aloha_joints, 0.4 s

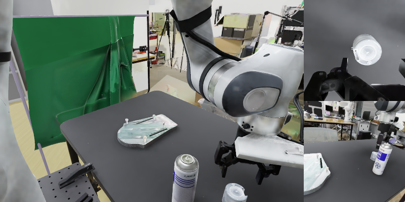R joints 2 17 -14 -138 11 152 -61, 476 -109 104, -2 0 -100, -64 77 1, 84. Camera 79 -248 506, 53 72 -44, 81 -59 0
[0.037, 0.293, -0.242, -2.416, 0.185, 2.660, -1.066, 0.95]

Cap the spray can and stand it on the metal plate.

[-0.014, 0.416, -0.178, -2.403, 0.261, 2.787, -1.131, 0.95]
